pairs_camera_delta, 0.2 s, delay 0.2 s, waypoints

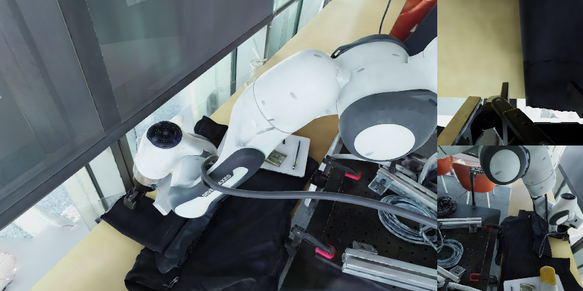R -227 147 879, -35 50 79, -51 61 -61, 67. Camera 747, 0 -72 -69

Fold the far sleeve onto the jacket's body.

position x=-6 y=+6 z=+12 rotation rx=-0.5 ry=-1.1 rz=-0.4 grip=-1
